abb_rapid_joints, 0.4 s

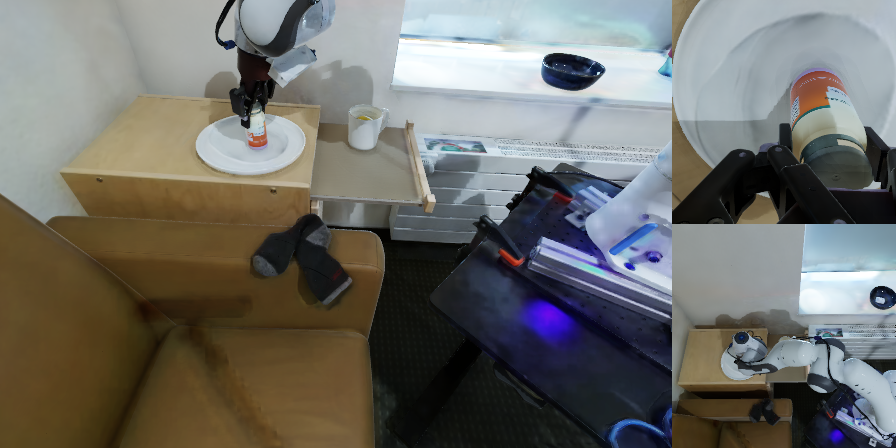R joints 23 53 -4 -81 5 146 -4, 728 266 81, 19 6 -98, -34 94 -1, 49. Camera 101 633 468, 47 -51 -72, -69 -72 6
MoveAbsJ [23.4,53.3,-4.1,-81.1,5.0,146.1,-4.1], vmax, fine, tool0;
g_MoveTo 48.9;

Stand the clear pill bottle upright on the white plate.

MoveAbsJ [23.2,52.8,-3.7,-81.8,4.8,146.4,-3.9], vmax, fine, tool0;
g_MoveTo 75.1;
